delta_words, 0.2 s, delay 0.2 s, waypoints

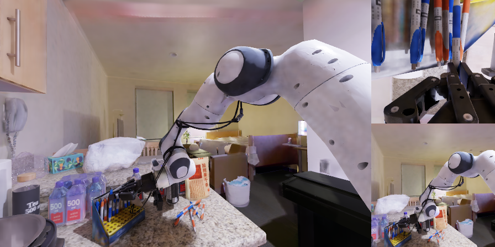R -290 273 545, -92 23 -31, 34 6 -94, 12. Camera 417, 0 -1 100, 100 2 0

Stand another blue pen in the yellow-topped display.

R right 1 down 3 tipaway 0 close 12
